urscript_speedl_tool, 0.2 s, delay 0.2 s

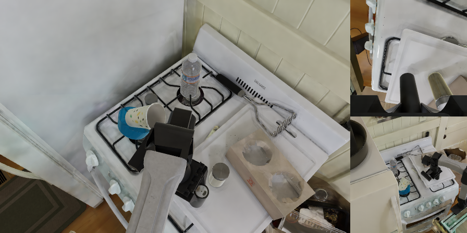R 61 642 133, 16 99 -6, 51 -3 86, 34. Camera 815, 0 88 47, 100 -1 0

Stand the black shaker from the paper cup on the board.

speedl(in_tool([0.003, 0.005, 0.023, -0.11, -0.10, -0.02]), a=5)
rq_move(255)
